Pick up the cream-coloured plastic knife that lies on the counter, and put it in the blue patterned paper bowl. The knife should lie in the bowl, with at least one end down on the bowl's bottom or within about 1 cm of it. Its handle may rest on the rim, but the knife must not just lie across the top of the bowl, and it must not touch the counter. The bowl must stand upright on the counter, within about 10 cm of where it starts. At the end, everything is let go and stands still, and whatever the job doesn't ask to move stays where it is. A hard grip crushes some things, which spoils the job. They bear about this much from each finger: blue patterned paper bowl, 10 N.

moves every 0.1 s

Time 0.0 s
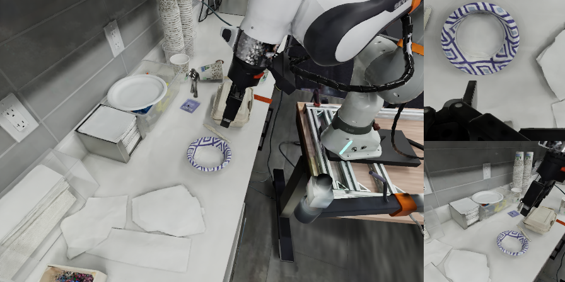C550 R507607360474597495476489403088e635513393

R500508510500503498488
R501516520500506497488
R501525531500509495477
R502531539500511494487
R502531539500511494488
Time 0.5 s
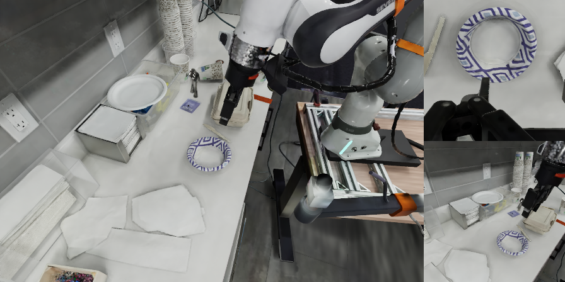C550 R508613367479598496469490405066e633513393

R501532539500512494485
R501532538500512495488
R501532537501512495490
R501534536501512495487
R501536535501512495488
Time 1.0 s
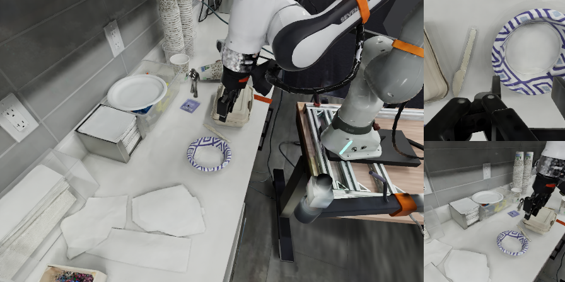C550 R508625380487599498455492411045e626513394

R500536533501512495490
R500540530501512495487
R500543526501512495487
R500544523501512495490
R500542518501511495494
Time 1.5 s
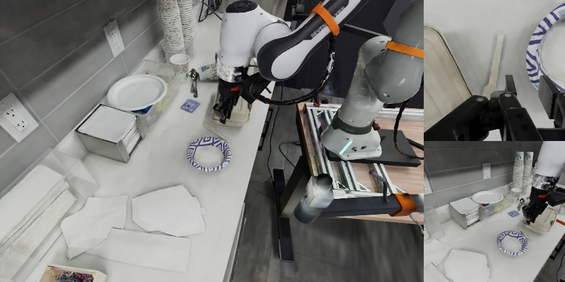C550 R509639390495600499443496418027e615513396

R499537514501509496500
R498531511501508497500
R498525509501507498500
R497519508501506498500
R496512506501504499500
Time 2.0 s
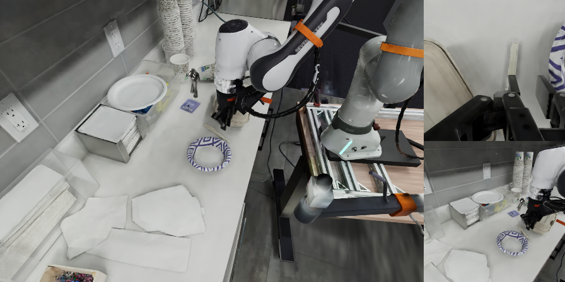C550 R510650393499600499436499423022e606515398

R495509506501503499500
R495508506
R496508506
R496509506501503500500
R496510506501503500500
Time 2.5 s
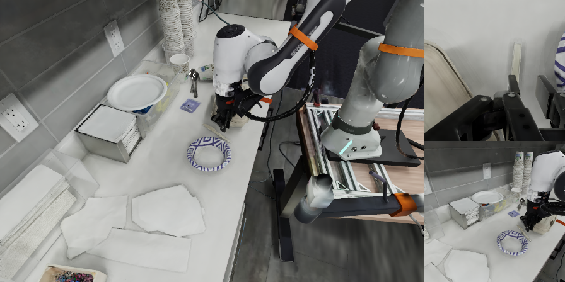C550 R510653393501600499435500424022e603516399

R496509506
R496506506
R496504505
R496501505
R496500504
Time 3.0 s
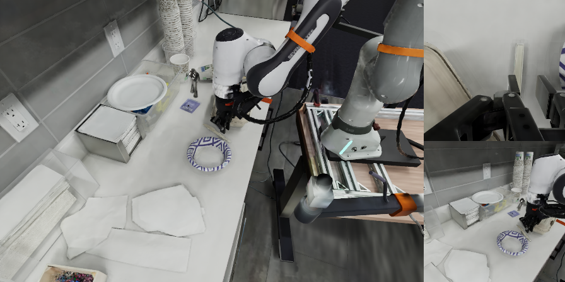C550 R510655394501600499434500425022e601516399

R496500504
R497500504
R497500504
R498500502
hold
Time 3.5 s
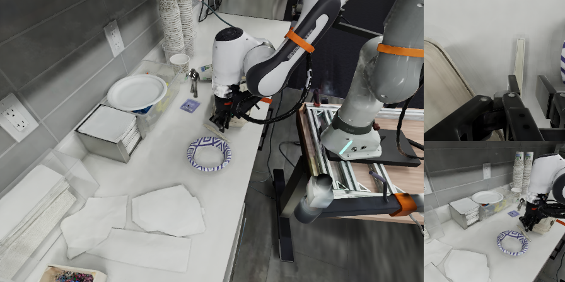C550 R509655395500600500433500425022e601516400

hold
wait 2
R499503501
R498505502
R497507502
R497509503
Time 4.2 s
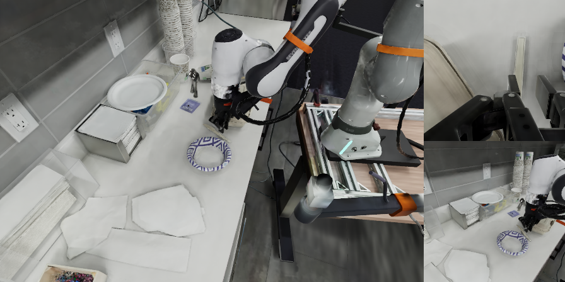C550 R508656395500600500433500425022e600517400

R496509503
R496509503500501500500
R497509503
R497510502
R498509502
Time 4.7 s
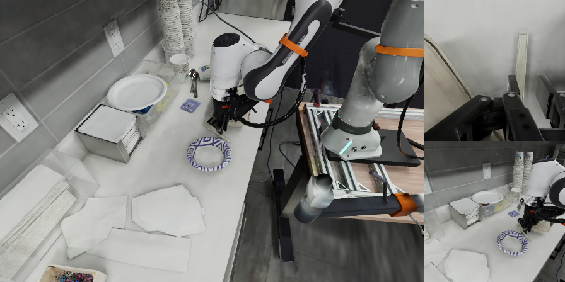C550 R507659396500600500433500426022e597518401

R498510502
R498510501
R499509501500501500500
R499510501
R499510501
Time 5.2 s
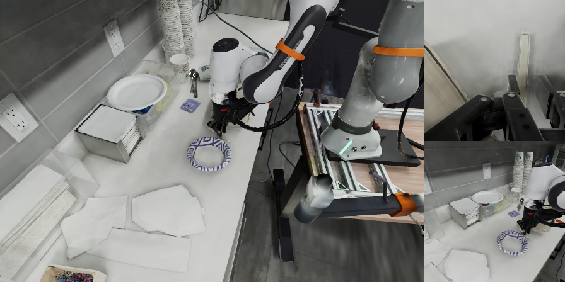C550 R507663397500600500432500426022e594519402

R500509500
R500508500
R500507500
R500506500
R500506500
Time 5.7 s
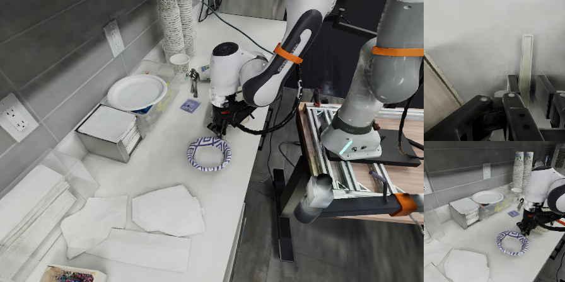C550 R507666397500600500432500426022e591520402

R500506500
R500506500
R500506500
R500507500
R500500500
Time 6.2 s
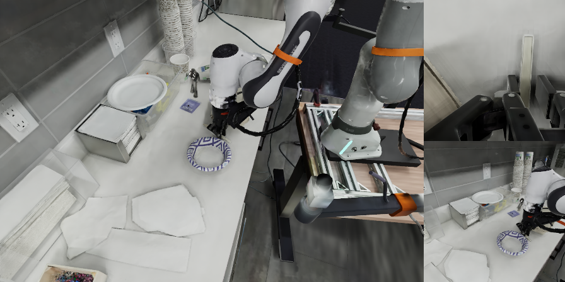C550 R507667397500600500432500427022e590520403

hold
hold
hold
R501500500500500500479
R501501500500500500479
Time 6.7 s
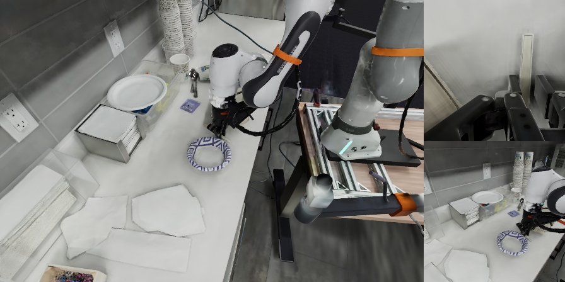C550 R507667397500600500432500427015e590520403

R501501500500500500481
R501501499500500500490
R501501498500500500491
R501502498500500500491
R501502498
R501502498
R501496498
R501490498
R501478497
R501466496
R503455493
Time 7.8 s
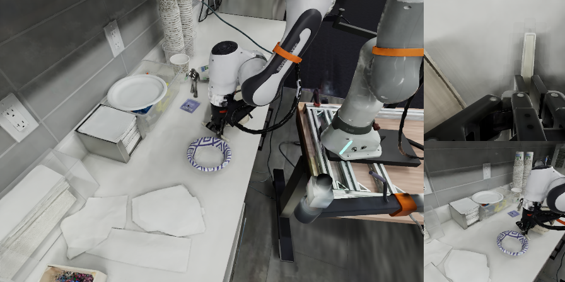C550 R505664397499600501431500427010e592520402

R505448491
R507450485
R508455480
R509469483
R509481489
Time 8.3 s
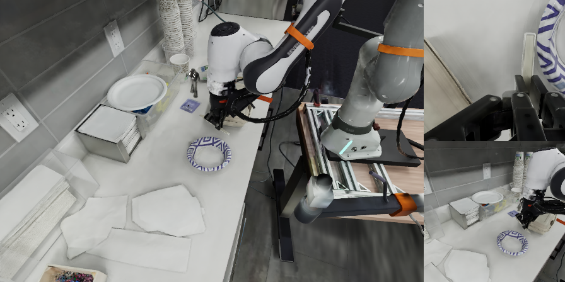C550 R504650392498600501432500427010e601516399

R509490495
R509494497
R509495497
R508495497
R507494498
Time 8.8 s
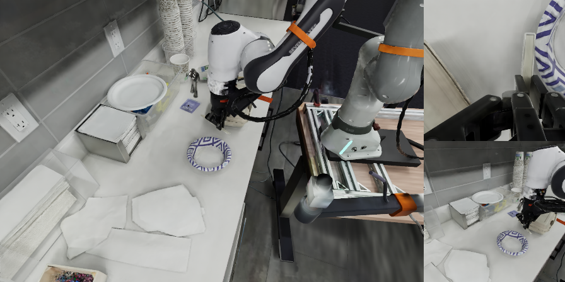C550 R505649392500600501431500427010e603516399

R505494499
R503496500
R502498501
R502501502
R502502502
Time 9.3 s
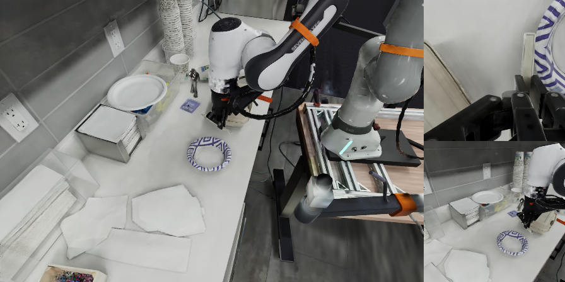C550 R506648391500600501432500427010e604515398

R501502502
hold
hold
hold
hold
R498494490498500499491
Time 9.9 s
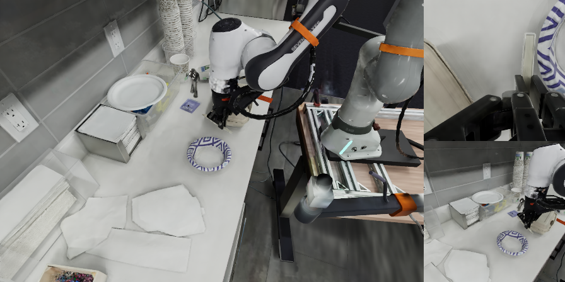C550 R507648391500600500432501427010e604515398

R498488480497500497491
R497484467493500493491
R496481458491499490491
R494485466492499491491
R493491463492499490491
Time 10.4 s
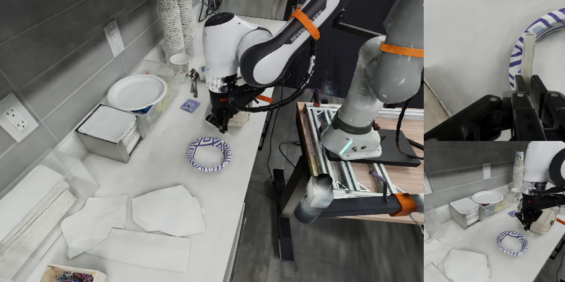C550 R508642381507599492432499427010e604515397

R492497459491500488491
R492502458490500488491
R490509454489500487491
R489515456489500486491
R489516464491499488491
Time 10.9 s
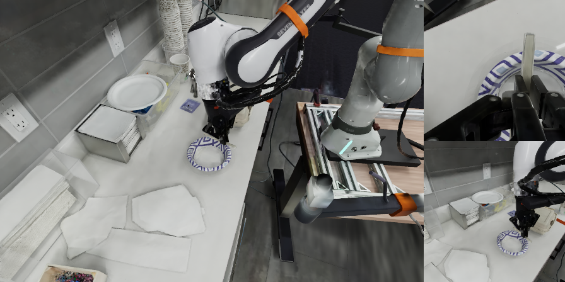C550 R508642366519596481432499427010e598517397

R489523474492499490491
R490526483494500491491
R492527488495500492491
R493521492496500493491
R493519494497500495491
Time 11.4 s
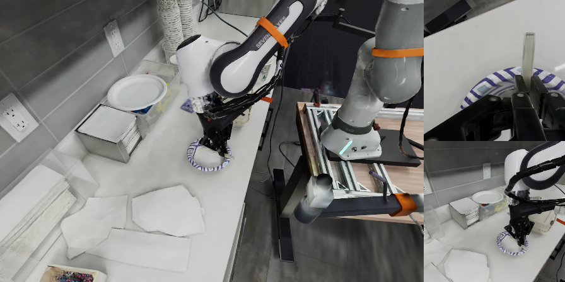C550 R507649361527593474432499426010e588522398

R493516496498500497491
R493515498
R493515499
R492513499
R492514499
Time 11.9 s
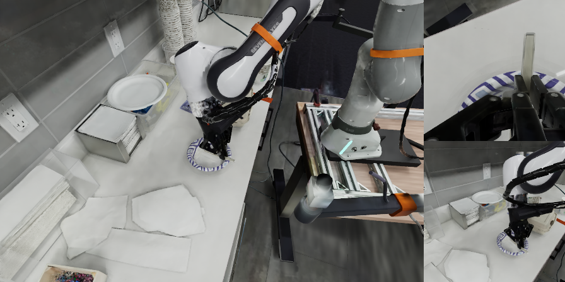C550 R507652360529592473433500426010e585523399

R491515499
R491515499
R491514500
R491512500500501500519
R491511500500501500519
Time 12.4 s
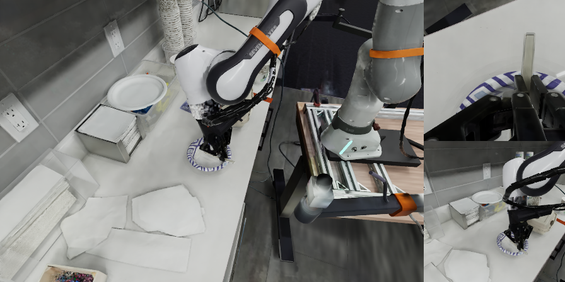C550 R507654360529592473433500426014e584524399

R491509500501501500519
R491509500501501500510
R491509500
R491509500
R492508500
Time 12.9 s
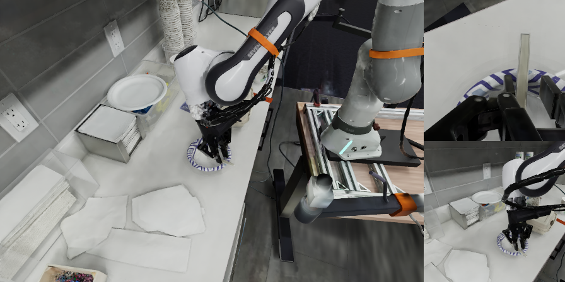C550 R506655360529592473433499426029e583524399

R494507500
R496504500
hold
hold
R501498501
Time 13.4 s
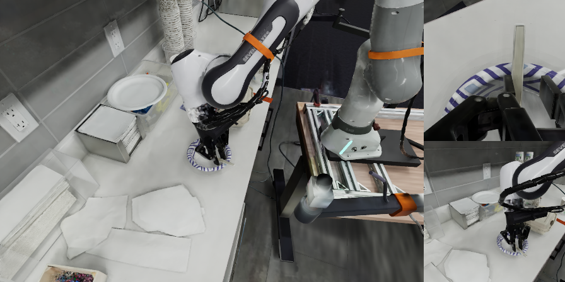C550 R505656360529592473433500426029e581526399

R502498501
R502498501
R502498501
R502498501
R502498501
R502498501
R502498501
R502498501
R502498501
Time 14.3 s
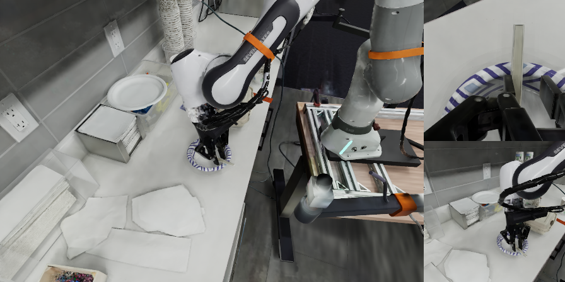C550 R504656360529592474432500426029e581526399

R503499501
R503500501
R503500501
R503500501
R503500501
hold
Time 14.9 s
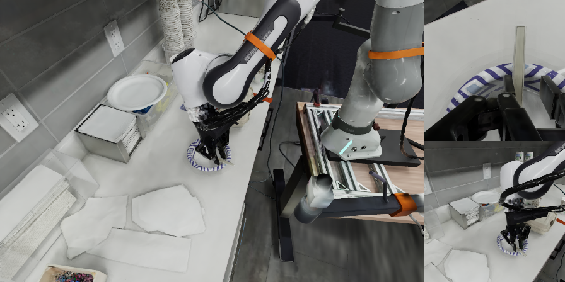C550 R505656360529592474432500426029e582525399

hold
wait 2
R497488502
R496476503
R493459505
R490447506
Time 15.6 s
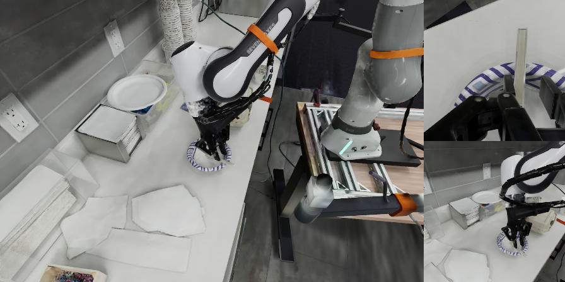C550 R505650362529592474432501426029e585523399

R489446506
R490450505
R492468502
R494484499
R495495498
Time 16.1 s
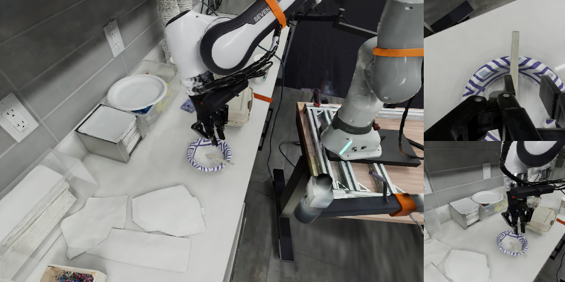C550 R503635364528593475432500426029e591520399

R496500497
R495501497
R495501497
R495501497
R495501497
R496502497
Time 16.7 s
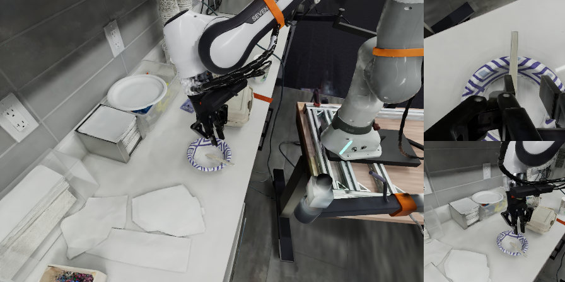C550 R502635364529592475432501426029e590520399

R497501497
R498501498
hold
hold
hold
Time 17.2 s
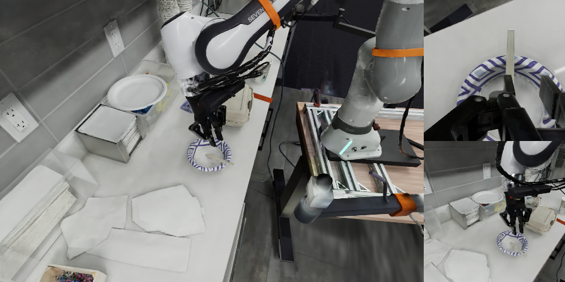C550 R502636363529592474432500426029e589521399

hold
hold
hold
hold
hold
